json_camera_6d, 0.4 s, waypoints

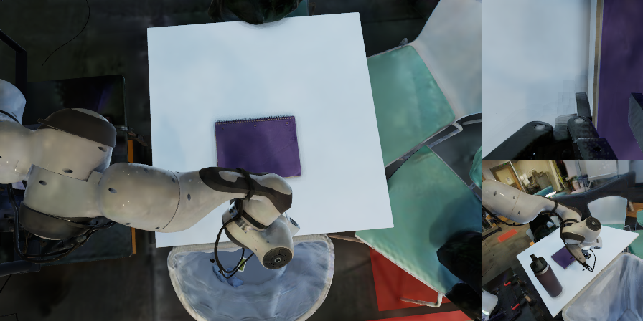R 65 76 1076, -5 -40 91, -6 -91 -41, 30. Camera 1116, 0 -19 -98
{"arm": {"position": [0.065, 0.076, 1.076], "rotation": [-0.997, 0.079, -0.023, -0.063, -0.911, -0.407], "gripper": 0.030}}

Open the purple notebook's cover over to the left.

{"arm": {"position": [0.065, 0.075, 1.076], "rotation": [-0.996, 0.082, -0.028, -0.063, -0.911, -0.409], "gripper": 0.030}}
